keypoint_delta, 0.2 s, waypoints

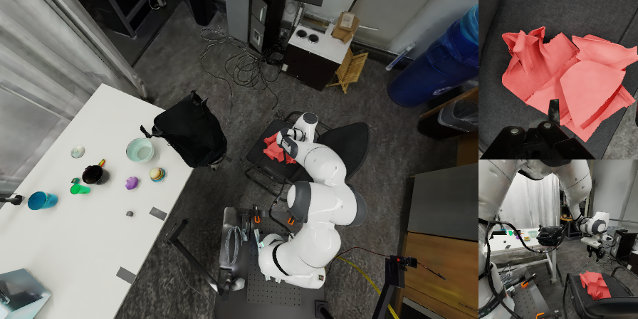R 323 1043 395, 0 100 0, -97 0 25, 63. Camera 1089, 0 96 27, 100 0 0

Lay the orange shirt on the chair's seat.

R466457486506500498498501502
